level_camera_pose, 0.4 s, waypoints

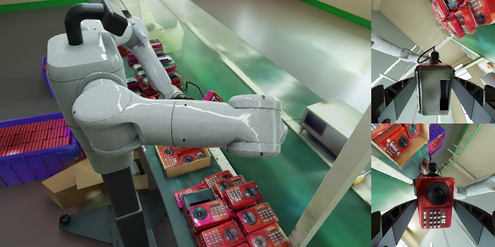R 98 590 752, -61 24 76, -62 -74 -27, 72. L 74 612 750, 58 -28 -77, 65 72 23, 72. Camera 878, 0 67 75, 100 0 0
R524647438439524576438426473072 L518653437558472423565572523072

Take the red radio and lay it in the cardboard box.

R524647438439524576438426473031 L519653437558472423565572523089
